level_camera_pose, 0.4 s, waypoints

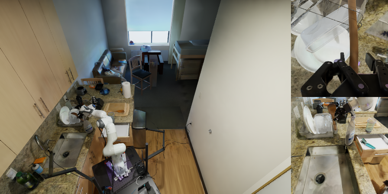R -994 1438 1388, -82 57 -3, 22 27 -94, 50. Camera 1827, 0 61 79, 100 0 0
R251860597418557497522527406050

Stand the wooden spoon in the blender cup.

R251860598419558499522529407050
